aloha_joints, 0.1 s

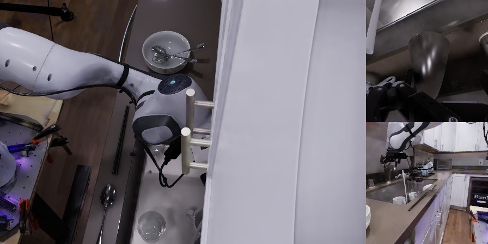R joints 19 24 -24 -94 -10 147 37, 789 -65 166, 49 -27 -83, 49 87 1, 88. Camera 697 -439 1135, -6 48 -87, 99 12 0
[0.329, 0.417, -0.424, -1.636, -0.179, 2.561, 0.643, 1.00]

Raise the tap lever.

[0.340, 0.446, -0.437, -1.601, -0.194, 2.554, 0.672, 1.00]
